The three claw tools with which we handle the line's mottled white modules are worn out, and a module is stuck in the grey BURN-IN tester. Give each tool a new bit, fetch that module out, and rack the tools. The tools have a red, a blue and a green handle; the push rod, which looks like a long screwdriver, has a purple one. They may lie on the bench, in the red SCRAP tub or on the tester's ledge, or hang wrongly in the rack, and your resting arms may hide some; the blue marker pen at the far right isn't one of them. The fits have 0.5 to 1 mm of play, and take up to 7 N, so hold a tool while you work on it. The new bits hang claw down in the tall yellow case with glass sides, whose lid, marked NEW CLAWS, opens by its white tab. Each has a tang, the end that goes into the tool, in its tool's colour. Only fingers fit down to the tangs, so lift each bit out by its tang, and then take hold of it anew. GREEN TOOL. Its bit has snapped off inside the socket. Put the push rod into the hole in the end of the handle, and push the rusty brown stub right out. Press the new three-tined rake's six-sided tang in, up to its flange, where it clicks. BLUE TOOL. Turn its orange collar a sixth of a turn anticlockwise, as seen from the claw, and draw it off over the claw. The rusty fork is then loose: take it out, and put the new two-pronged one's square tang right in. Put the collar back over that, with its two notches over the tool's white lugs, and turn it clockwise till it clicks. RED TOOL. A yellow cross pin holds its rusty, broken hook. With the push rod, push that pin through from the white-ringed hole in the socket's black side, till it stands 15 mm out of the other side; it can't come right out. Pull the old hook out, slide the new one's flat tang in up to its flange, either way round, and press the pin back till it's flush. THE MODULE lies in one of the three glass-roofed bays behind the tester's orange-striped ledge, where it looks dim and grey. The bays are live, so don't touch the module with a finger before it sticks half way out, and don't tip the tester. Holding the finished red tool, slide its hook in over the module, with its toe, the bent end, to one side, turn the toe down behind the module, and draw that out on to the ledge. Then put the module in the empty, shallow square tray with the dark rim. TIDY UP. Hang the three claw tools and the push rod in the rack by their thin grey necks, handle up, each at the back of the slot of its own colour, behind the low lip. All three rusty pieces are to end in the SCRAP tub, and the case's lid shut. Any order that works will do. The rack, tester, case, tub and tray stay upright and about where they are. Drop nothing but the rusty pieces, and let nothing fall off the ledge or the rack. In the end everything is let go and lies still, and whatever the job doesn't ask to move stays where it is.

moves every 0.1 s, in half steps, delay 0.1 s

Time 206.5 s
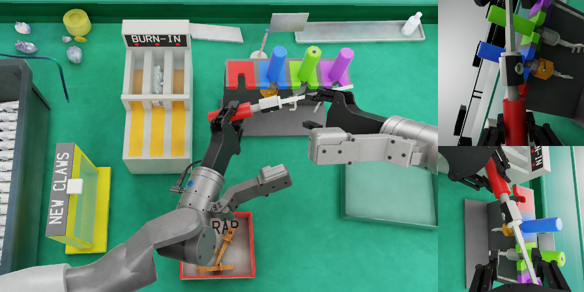C568 R538641325445560558499430572041e628599227 L509656333533518593540586469026e415638240

L447524454453480456490
L447522447454480458490e478508432
L447520444454480458490e477502431
L449516440456482458490
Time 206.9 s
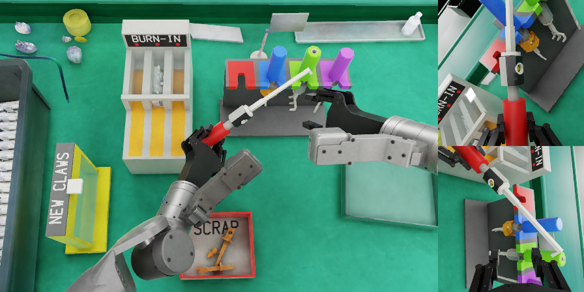C568 R538641325445560558499430572041e628599227 L498662323530540586568554451026e411641226

L448518439456482458490
L447520437454480458490
L449520438454480458490
L449518438454480458490e483482425
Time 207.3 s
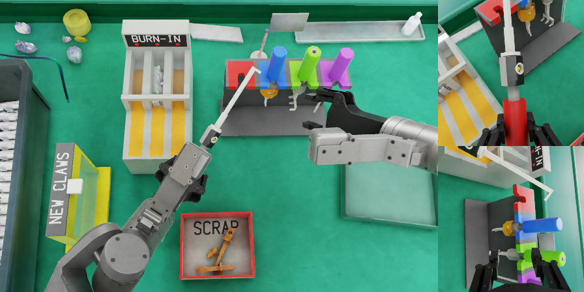C568 R538641325445560558499430572041e628599227 L489667310536558573586511449026e408641210

L448518439454480458490e481476431
L445518443456480462490
L447520441454480461490
L450522453454480458490e486472452
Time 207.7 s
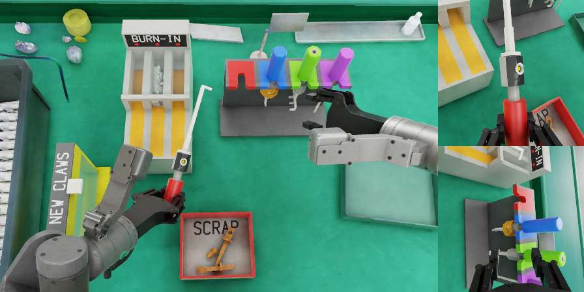C568 R538641325445560558499430572041e628599227 L480671294549569554587463468026e406637195

L449524468454478458490e475470477
L451528499459482468490
L459526519464484471490
L473514527477488481490e470488537
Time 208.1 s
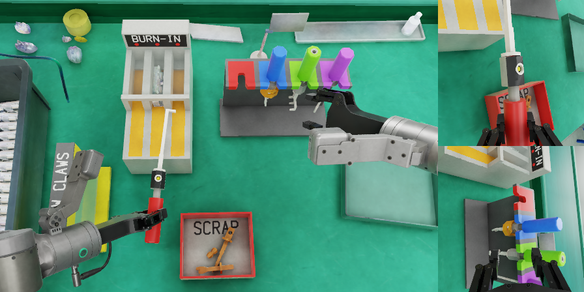C568 R538641325445560558499430572041e628599227 L473676290561568540576436492026e403633191

L482508521487492488490e458474534
L492506507494498495490
L498504503
hold
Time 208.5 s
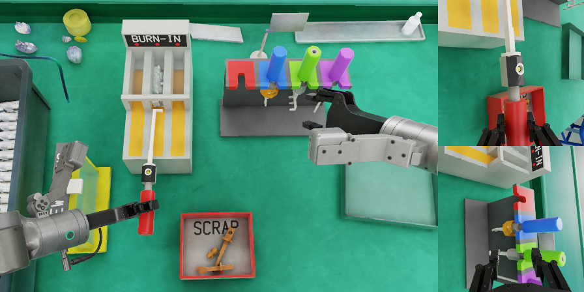C568 R538641325445560558499430572041e628599227 L470677293565567537571430502026e399632196

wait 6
L495500514
L487500528
L491500536503502500490e478488536
L497502538e477486538
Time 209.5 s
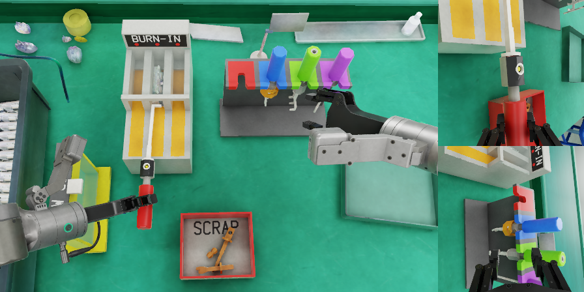C568 R538641325445560558499430572041e628599227 L469677297565566537571429501026e399632199

L498504540
L500500547
L501498553503500500490
L501496553e493496550
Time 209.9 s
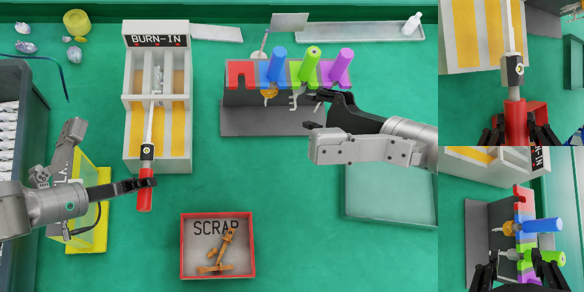C568 R538641325445560558499430572041e628599227 L468678306565566537571430500026e397632208

L501498553e488490553
L498500553
L500498547
L503496540
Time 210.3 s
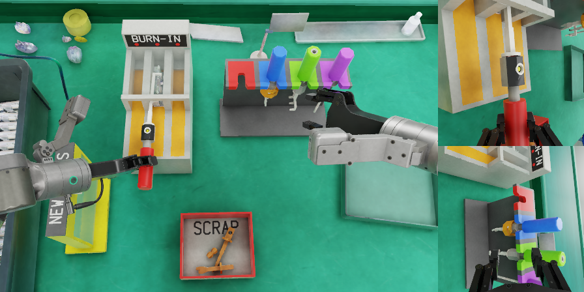C568 R538641325445560558499430572041e628599227 L468678317565566538571430499026e397631219

L504498532e495490534
L503498520e486482522
L497500515
L499500514
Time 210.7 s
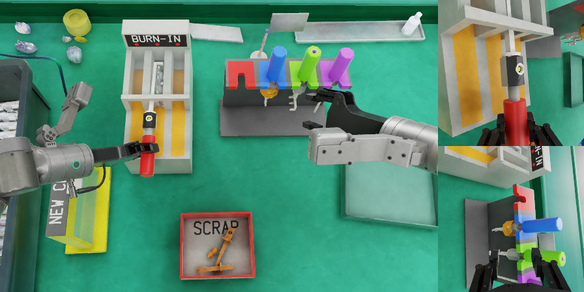C568 R538641325445560558499430572041e628599227 L468678322565566538571430499026e397631224

L501498516
L501498516
L501500516e493488517
L501500516e490484517
